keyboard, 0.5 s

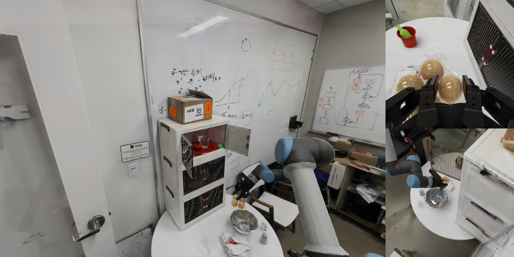R 307 810 913, -69 70 -19, -35 -9 93, 36. Camera 1107, 0 31 95, 100 1 0

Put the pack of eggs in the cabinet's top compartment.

> a48 r74 s17 i1 e13 j6 x36
